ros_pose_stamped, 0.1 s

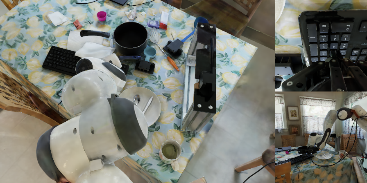R 717 -90 64, 40 -34 -85, 63 78 -2, 0. Camera 136 -8 971, 43 -15 -89, -34 -94 0
pose: {position: {x: 0.7171, y: -0.0901, z: 0.0636}, orientation: {x: 0.316, y: 0.909, z: -0.099, w: 0.254}}
gripper: {position: 0.0000}

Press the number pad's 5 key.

pose: {position: {x: 0.7149, y: -0.0885, z: 0.0633}, orientation: {x: 0.310, y: 0.913, z: -0.107, w: 0.242}}
gripper: {position: 0.0002}
